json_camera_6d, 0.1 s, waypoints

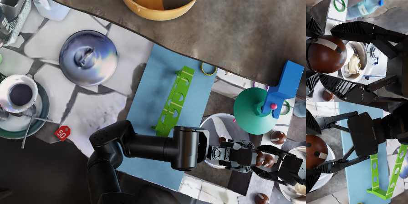R 357 194 980, -67 -20 72, 44 -88 18, 59. L 354 200 1027, 78 19 59, -15 98 -12, 60. Camera 1380, 12 -13 -98
{"right": {"position": [0.357, 0.194, 0.980], "rotation": [-0.595, -0.437, -0.675, 0.445, -0.878, 0.176], "gripper": 0.059}, "left": {"position": [0.354, 0.200, 1.027], "rotation": [0.604, -0.010, -0.797, -0.146, 0.981, -0.124], "gripper": 0.060}}

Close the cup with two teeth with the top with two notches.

{"right": {"position": [0.358, 0.194, 0.982], "rotation": [-0.597, -0.435, -0.674, 0.445, -0.879, 0.173], "gripper": 0.074}, "left": {"position": [0.354, 0.200, 1.026], "rotation": [0.601, -0.013, -0.799, -0.144, 0.982, -0.124], "gripper": 0.019}}
